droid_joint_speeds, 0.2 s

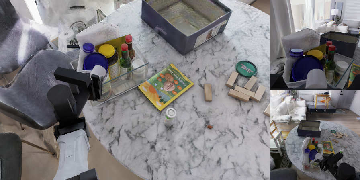R joints 33 121 79 36 37 3, 545 233 153, 99 -7 -7, -7 -100 0, 41. Camera 149 4 769, 52 12 -85, 22 -97 0

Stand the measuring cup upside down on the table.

[0.01, 0.00, 0.00, 0.00, 0.01, 0.00, 0.59]
